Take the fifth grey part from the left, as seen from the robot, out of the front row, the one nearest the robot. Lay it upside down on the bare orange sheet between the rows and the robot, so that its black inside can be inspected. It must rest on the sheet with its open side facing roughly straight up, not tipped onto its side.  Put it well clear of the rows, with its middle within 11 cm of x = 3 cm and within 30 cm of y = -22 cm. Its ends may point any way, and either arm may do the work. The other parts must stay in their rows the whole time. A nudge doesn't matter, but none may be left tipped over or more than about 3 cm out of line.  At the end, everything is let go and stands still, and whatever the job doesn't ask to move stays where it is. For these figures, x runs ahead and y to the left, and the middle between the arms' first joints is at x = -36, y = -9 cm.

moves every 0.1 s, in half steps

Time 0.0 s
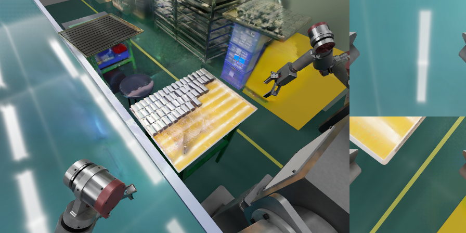C554 R633678430481595526523479595083e693635427 L449680279499600497579503561083e436632237

R490502500500502503500e497502500
R469508498496504508500e486512498
R432512499491508514500e472524496
R396518498488512521500e455532496
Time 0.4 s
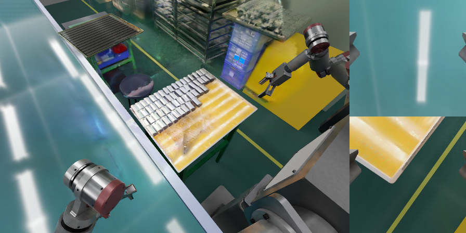C554 R625679430476594524528483595083e691637426 L449680279499600497579503561083e436632237

R366520501488516527500e446540491
R348524501484518529500e434546485
R334528504486520531500e425550476
R326536505487522530500e417552469
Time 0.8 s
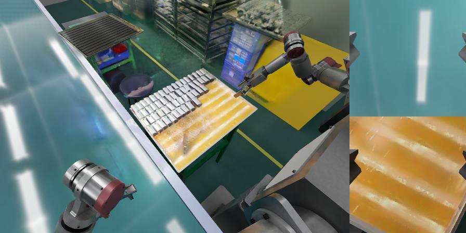C554 R588684433455587519545504589083e676647422 L449680279499600497579503561083e436632237

R324542502492520526500e411550461
R325546496497518522500e408546454
R330550487501514522500e408540447
R338550474507508520500e412536439
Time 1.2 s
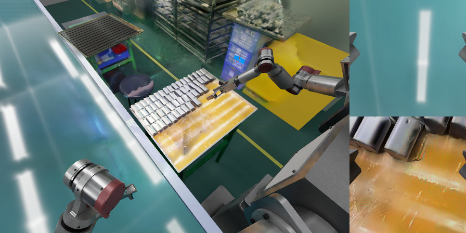C554 R555692434444579524555514582083e659655414 L449680279499600497579503561083e436632237

R346544461512504516500e414530435
R355536446516500515500e417522432
R365524433521494514500e427516432
R379514421522490513500e435510433
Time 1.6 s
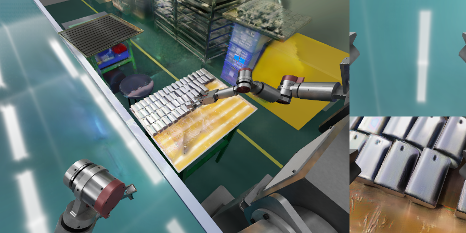C554 R520700424434566535554510584083e641660399 L449680279499600497579503561083e436632237

R392504416522486513500e446506438
R409496415521484512500e457504445
R431494424517486510500e465502454
R450492440513490508500e476500465
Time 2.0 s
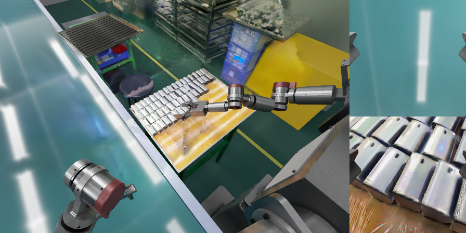C554 R503699409425555537545502589083e632661389 L449680279499600497579503561083e436632237

R474496462508494504500e486500478
R491500482e496500491
R501504494
hold
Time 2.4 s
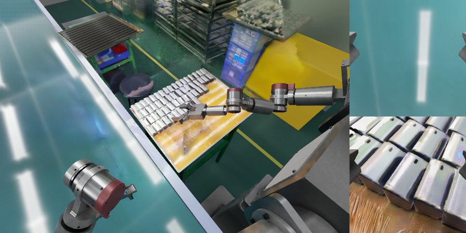C554 R500698406423553536543501590083e630661387 L449680279499600497579503561083e436632237

R503504500
R503504500
hold
R494506505498506504460
R486512511496510508460
R486514508497510510460
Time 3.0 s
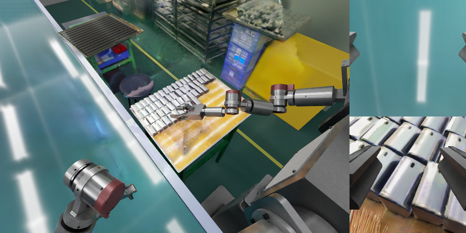C554 R498700408423550540548504588045e629661384 L449680279499600497579503561083e436632237

R489514508497512510460
R489516506496512508462
R491516504497512510477
R496514501499512508500
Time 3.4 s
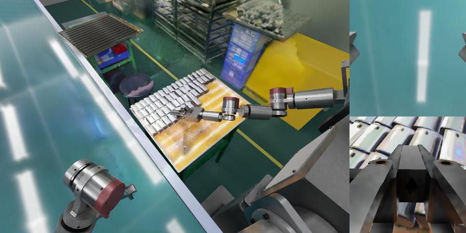C554 R496702410424546546555510583000e628661380 L449680279499600497579503561083e436632237

R498514497499510508500
R498514497498506504500
R499516498
R502516496
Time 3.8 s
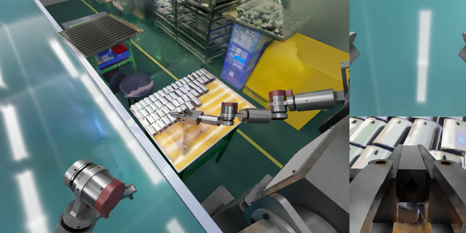C554 R496706410425544549559513580000e627662375 L449680279499600497579503561083e436632237

R505518494
R510512487
R516506481
R519506478500496500500e520512510
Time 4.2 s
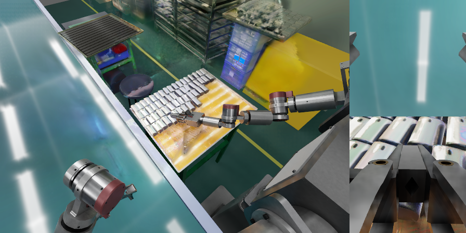C554 R497706407424543549559514580000e628663374 L449680279499600497579503561083e436632237

R520506480e522512516
R523508488502494499500
R521506484500492497500
R522506486499490498500
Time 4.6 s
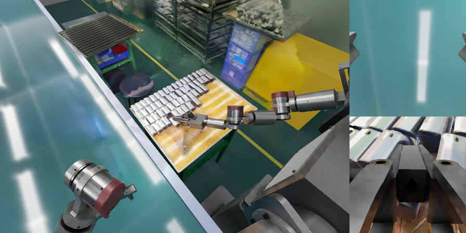C554 R501706401421543543553514584000e634666378 L449680279499600497579503561083e436632237

R524504485500488500500
R526506488500484500500
R524506489499480498500
R525506494499478498500
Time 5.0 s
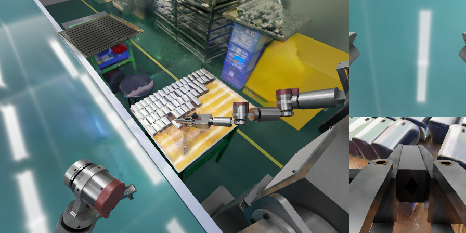C554 R505706397415543532540513590000e642667386 L449680279499600497579503561083e436632237

R524504492500474500500
R526506495500470500500
R526504498500470500500
R516502508502482499500
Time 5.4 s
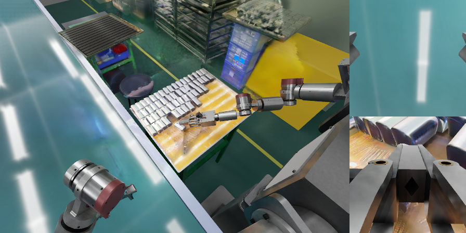C554 R509706394410542513520513597000e651664401 L449680279499600497579503561083e436632237

R513492508
R513480498
R512480496503506500540
R510480497507512500540
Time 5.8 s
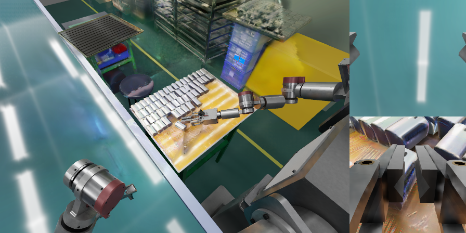C554 R513704395411543516523510597019e652664401 L449680279499600497579503561083e436632237

R512484493509516498540
R513484490512520499540
R514486489513520500539e493532418
R514486485513520500525e491526417
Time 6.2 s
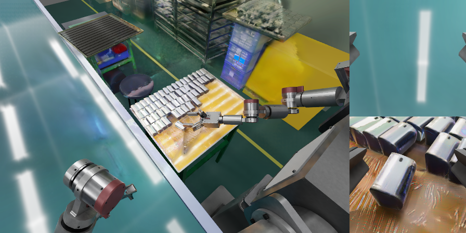C554 R515700395415541533537501593076e651670389 L449680279499600497579503561083e436632237

R509496488504512499510
R500498490
hold
hold
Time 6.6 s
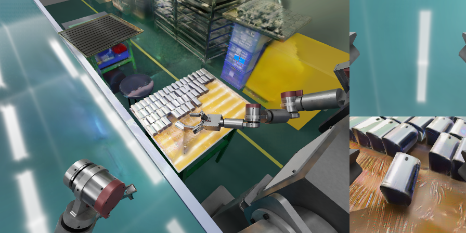C554 R516699392416540536539501592081e650671383 L449680279499600497579503561083e436632237

hold
R496510501502504503500
R493518500505508506500
R491522494506506508500
R490522493506506508500
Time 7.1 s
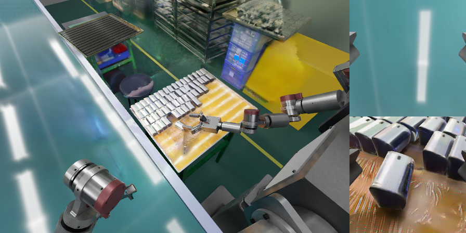C554 R514703394416535542545500589081e649672378 L449680279499600497579503561083e436632237

R490522493505506506500
R490520493505506506500
R489520496506508508492
R490520493506508508492
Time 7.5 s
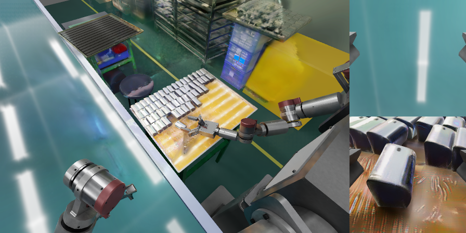C554 R513707394417529549551501586077e647673370 L449680279499600497579503561083e436632237

R488518491508506507495
R488518494508506507500
R491516494508506507500
R495516494508506507500
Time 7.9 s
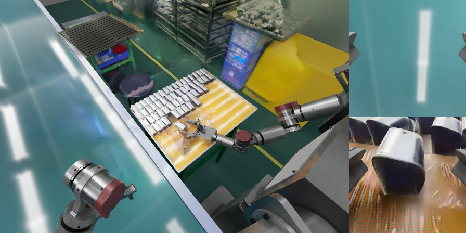C554 R511713393419522554555501583074e642671364 L449680279499600497579503561083e436632237

R496510495505504504500
R495504494504502502500
R499502498501502502460
R499500498501500502460
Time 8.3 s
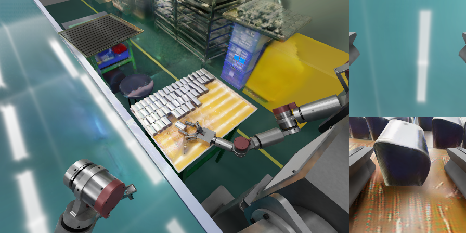C554 R511714393419520556557500582062e638670361 L449680279499600497579503561083e436632237

R500500500500500500460
R500500500502500499460
R500500500500500500466
R499500498500500500466
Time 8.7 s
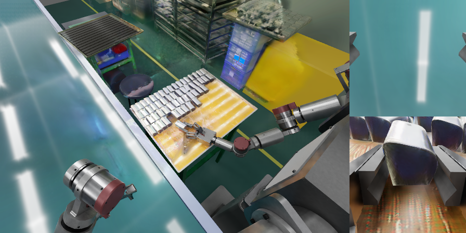C554 R511714393420520556557500582035e639670361 L449680279499600497579503561083e436632237

R500500500500500500466
R502490499498496497490
R504482499496492495490
R510482503492492493490
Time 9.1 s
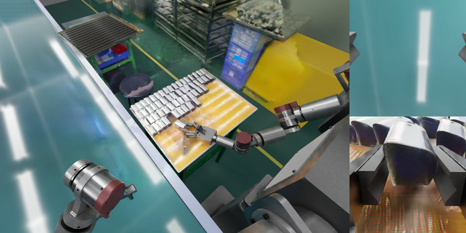C554 R511711391418523552553499585035e642671364 L449680279499600497579503561083e436632237

R511482502493490490490
R514482502491488492490
R514484502491488492490
R514486502493490490490
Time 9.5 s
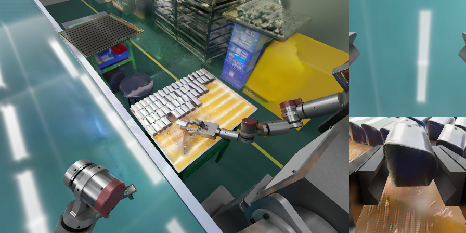C554 R513706390415531543544499590035e650673371 L449680279499600497579503561083e436632237

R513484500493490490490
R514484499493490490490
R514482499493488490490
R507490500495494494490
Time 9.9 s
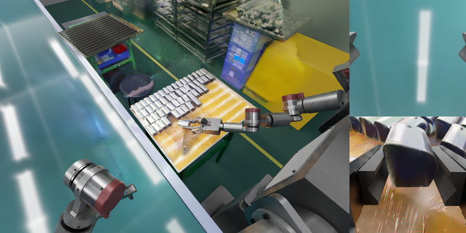C554 R516703389414539534537500593033e652673380 L449680279499600497579503561083e436632237

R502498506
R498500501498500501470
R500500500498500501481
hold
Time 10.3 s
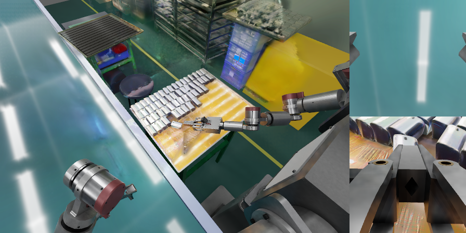C554 R516703390415539534537500593000e652672381 L449680279499600497579503561083e436632237

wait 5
R500500500500500500540
R500500500500500500540
R500500500500500500540
R500500500500500500540
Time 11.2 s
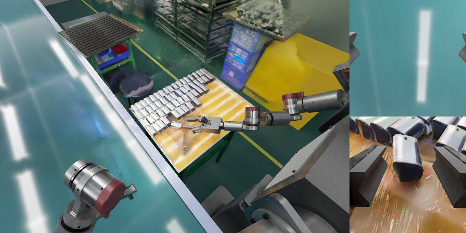C554 R516703390415539534537500593050e652672381 L449680279499600497579503561083e436632237

R500500500500500500539
R500500500500500500525
R500500500500500500509
hold
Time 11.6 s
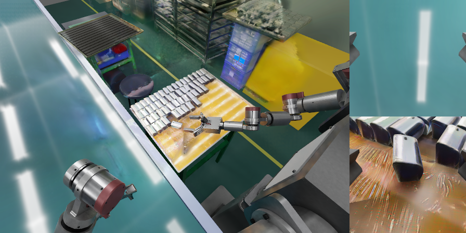C554 R516703390415539534537500593081e652672381 L449680279499600497579503561083e436632237

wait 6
R492506503501500502500
R484512505502498506500
R479514506503496508500
R479514506505496506500
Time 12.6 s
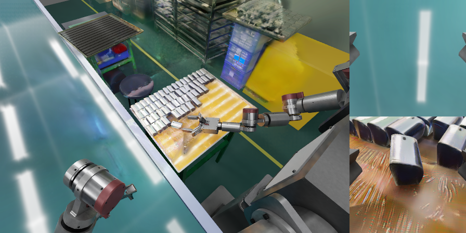C554 R513706392413535534536501593081e652672381 L449680279499600497579503561083e436632237

R481512504505498506500
R481510504502498506500
R488506501
R490506503502498503495
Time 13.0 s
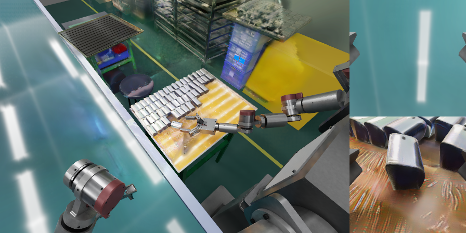C554 R510708393411532533535501594081e651672380 L449680279499600497579503561083e436632237

R487508502504498505495
R487508502504498505491
R488508501501498504491
R490508503502498503491
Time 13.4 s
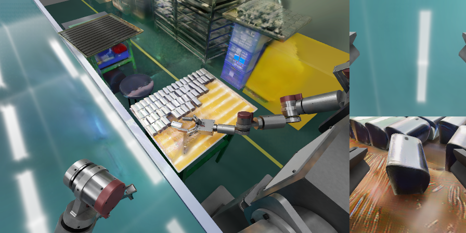C554 R507709393410528532534501594071e650672378 L449680279499600497579503561083e436632237

R490506503502500503495
R490504500
R493502498
R496502501501498502500
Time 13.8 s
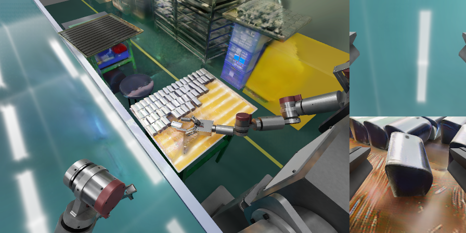C554 R505710393409527532533500594067e648672376 L449680279499600497579503561083e436632237

R494504502
R494504502502498503500
R493502500
R494504499
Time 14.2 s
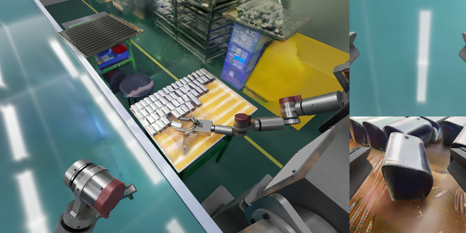C554 R504711394408525532533500595067e647672375 L449680279499600497579503561083e436632237

R496502501500500503500
R496502501
R497502500
R497502500501498502500
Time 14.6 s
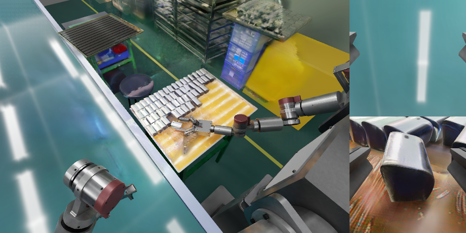C554 R503712395408523531532501595067e646672374 L449680279499600497579503561083e436632237

R499504498
R499504498504500502500
R499504498
R500504497503498500500
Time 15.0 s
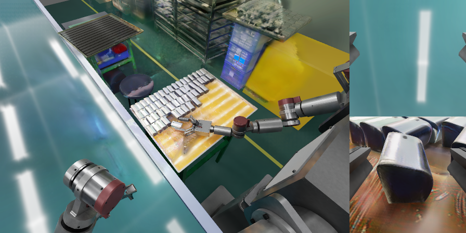C554 R503712395408521532532500595067e646672373 L449680279499600497579503561083e436632237

R500504500501498502500
hold
R499502498
R500504500500500503500
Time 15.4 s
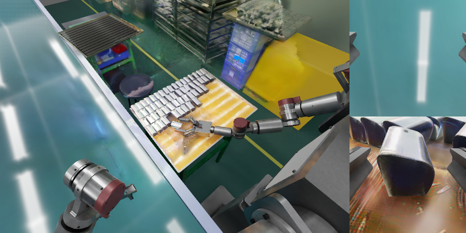C554 R503713394407520531532501595067e646672372 L449680279499600497579503561083e436632237

R500504500
R499502498506498501495
R499500498503498500495
R499498498502500499491
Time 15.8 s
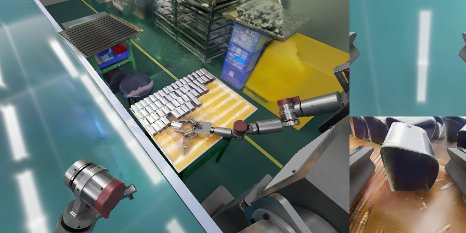C554 R503714394407520530531499595062e645672373 L449680279499600497579503561083e436632237

R500500500498500501491
R500500500498500501491
R500498500502500499491
R500500500500500500491
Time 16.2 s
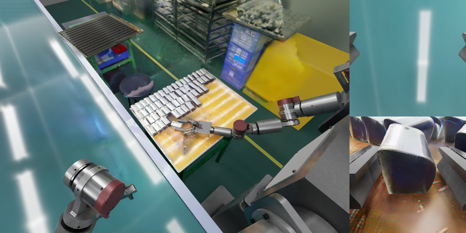C554 R503714394407519531531500595048e645672373 L449680279499600497579503561083e436632237

R500500500500500500491
R500500500500500500491
R500500500498500501491
R500500500500500500491
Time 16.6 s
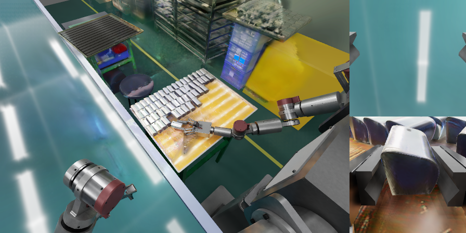C554 R503713394407519530531501595037e645672373 L449680279499600497579503561083e436632237

R500500500502500499491
R500500500500500500491
R500500500498500501495
R500500500500500500495
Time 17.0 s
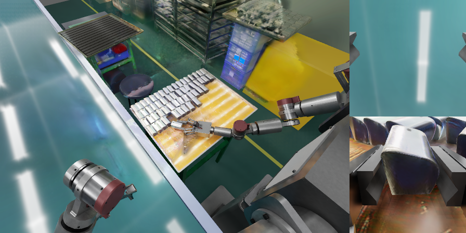C554 R503713394407519530531500595036e645672373 L449680279499600497579503561083e436632237

R500500500500500500495
R500500500500500500506
hold
hold
R504490499499500496500
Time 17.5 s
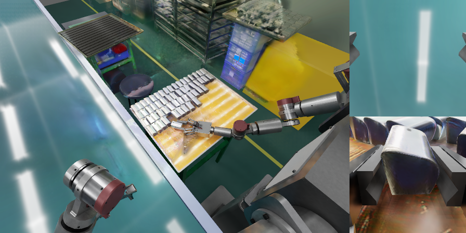C554 R503713394407520530531498595036e646672373 L449680279499600497579503561083e436632237

R508482497498500494500
R515482496490502493500
R518482497493502490500
R513488500492502496500
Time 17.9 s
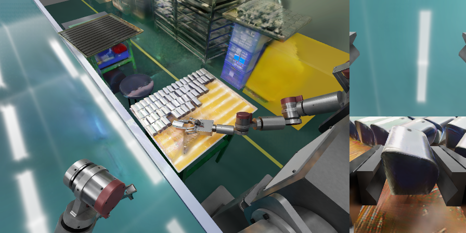C554 R505709392408526530531500595036e650673376 L449680279499600497579503561083e436632237

R513488500495500494500
R519484498497500490500
R513488500496500495500
R514490499496500495500
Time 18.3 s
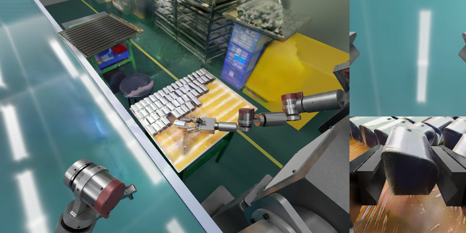C554 R508706391409531529530501595036e651672381 L449680279499600497579503561083e436632237

R519486496498500491500
R513488498498502494500
R515490496497502492500
R520486493497500490500
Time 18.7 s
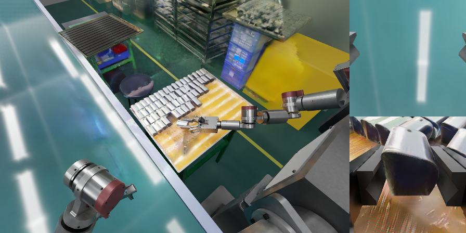C554 R512704390412538528531500595036e652672384 L449680279499600497579503561083e436632237

R515488496498500494500
R506496501
hold
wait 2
R501500502540482487508
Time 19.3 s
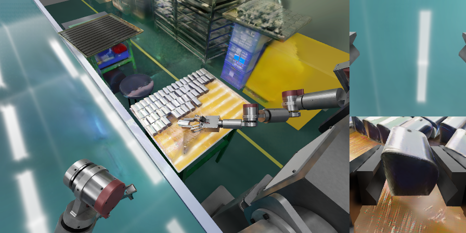C554 R513703390412539528528493596036e652670387 L449680279499600497579503561083e436632237

R500500500581464475500
R498496504591460472500
R498494507591460472500
R498492507588460471500
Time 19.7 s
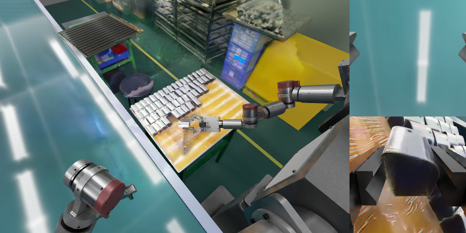C554 R514704389412539528491430571036e647665398 L449680279499600497579503561083e436632237

R498492504590460470500e482478529
R495492504590460473500e486484518
R500500500587462473500
R497496502590460473500
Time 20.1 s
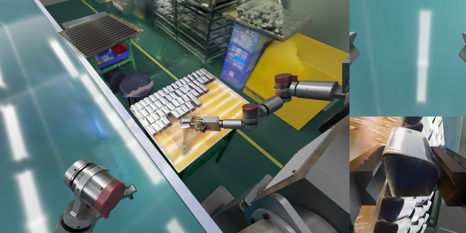C554 R514704390413539528462408511036e642660403 L449680279499600497579503561083e436632237

R494494502590460473500
R497496502588460471500
R500498500586460471500
R500498500587462473500e506506495
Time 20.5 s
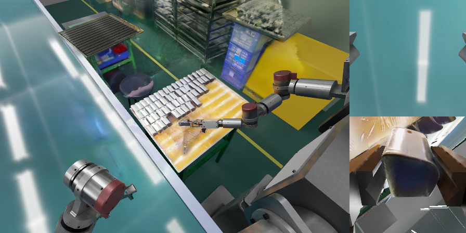C554 R513702390412539528454445430037e640657406 L449680279499600497579503561083e436632237

R500500500587462473500e507508492
R500502497586462471500
R500500500587462473500
R508502497546478485500e517514492
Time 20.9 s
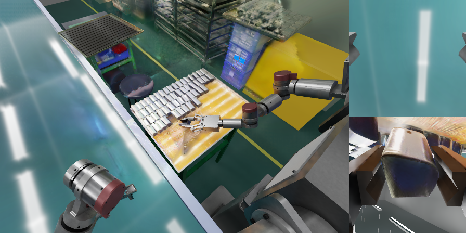C554 R514703390412539528473508404037e641658405 L449680279499600497579503561083e436632237

R518508494505496496500
R522514493
R521512494e533528480
R521512494e538532471
